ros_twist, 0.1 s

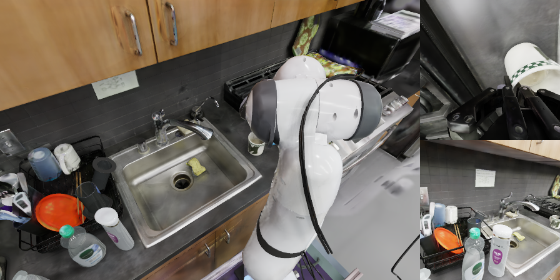R 402 -340 199, 29 -8 -95, 33 94 2, 8. Camera -93 278 972, 58 -37 -72, -54 -84 0

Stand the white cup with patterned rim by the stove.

twist: {linear: {x: -0.001, y: -0.001, z: 0.004}, angular: {x: 0.00, y: 0.00, z: 0.00}}
gripper: {position: 0.000}
